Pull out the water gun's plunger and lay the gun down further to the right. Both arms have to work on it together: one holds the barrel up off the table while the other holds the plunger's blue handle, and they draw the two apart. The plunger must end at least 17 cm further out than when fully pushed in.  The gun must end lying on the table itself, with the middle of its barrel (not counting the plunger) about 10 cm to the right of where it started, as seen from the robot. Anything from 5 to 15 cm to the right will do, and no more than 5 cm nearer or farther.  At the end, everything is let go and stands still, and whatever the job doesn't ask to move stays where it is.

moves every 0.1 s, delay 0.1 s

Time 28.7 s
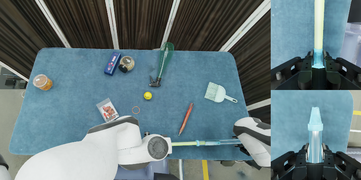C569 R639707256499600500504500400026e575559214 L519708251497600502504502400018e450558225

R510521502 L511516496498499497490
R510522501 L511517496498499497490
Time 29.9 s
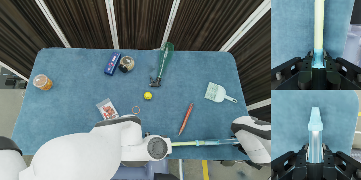C569 R640712256500600501505501400026e577562219 L520713250498600501505501400018e453561230

R504507500 L505504499
R502502501 L502501501
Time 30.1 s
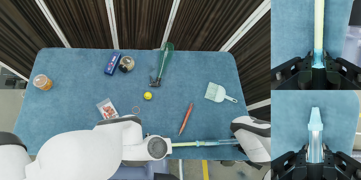C569 R641714256500600500505500400026e578563221 L521714249499600500505500400018e454562232

R500500500 L500500500
R500500500 L500500500
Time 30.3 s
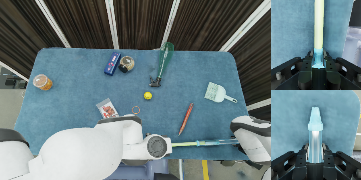C569 R642714256501600500506500400026e578563221 L522715249500600499505499400018e454563233

hold
hold
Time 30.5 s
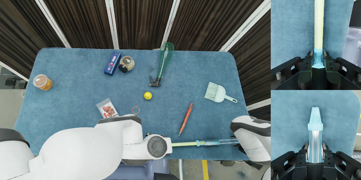C569 R642714256501600500506500400026e578563221 L522715249500600499505499400018e454563233

hold
hold
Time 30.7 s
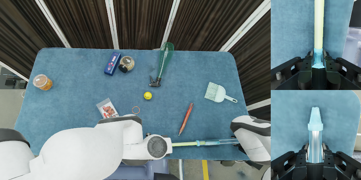C569 R642714256501600500506500400026e578563221 L522715249500600500505500400018e454563233

R498500499500500500534 L498500500500500500536
R498500499500500500534 L498500500500500500536
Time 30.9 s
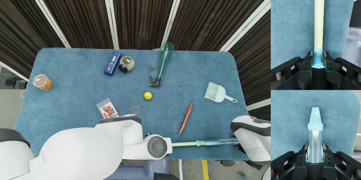C569 R642714256501600500506500400026e578563221 L522715249500600500505500400018e454563233

R498500499500500500534 L498500500500500500536
R497500499500500501524 L499500499500500500528
